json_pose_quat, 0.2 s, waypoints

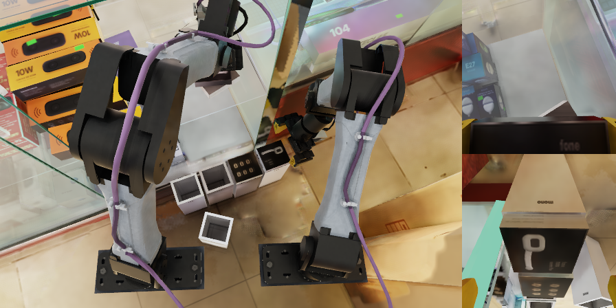R 332 -179 267, -8 32 -94, -94 -34 -4, 92. L 470 33 519, 58 4 -81, 6 -100 0, 84. Camera 2 16 1156, 33 -3 -94, -4 -100 2
{"right": {"position": [0.332, -0.179, 0.267], "rotation": [0.112, -0.809, 0.563, 0.127], "gripper": 0.092}, "left": {"position": [0.470, 0.033, 0.519], "rotation": [0.010, -0.952, -0.027, -0.305], "gripper": 0.084}}

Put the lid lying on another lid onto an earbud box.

{"right": {"position": [0.331, -0.180, 0.266], "rotation": [0.110, -0.809, 0.563, 0.129], "gripper": 0.093}, "left": {"position": [0.462, 0.033, 0.559], "rotation": [-0.006, -0.944, -0.036, -0.329], "gripper": 0.062}}
